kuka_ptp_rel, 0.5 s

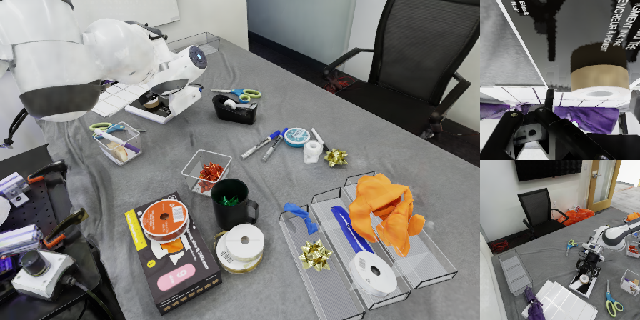R joints -41 76 58 -104 -13 137 -104, 543 288 42, -27 74 -61, -94 -34 1, 78. Camera 269 -720 609, 40 62 -67, 81 -58 -5

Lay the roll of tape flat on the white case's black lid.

PTP_REL {A1 -2.41, A2 -2.90, A3 2.68, A4 -1.86, A5 0.55, A6 -1.93, A7 1.74}
GRIP(77.8)
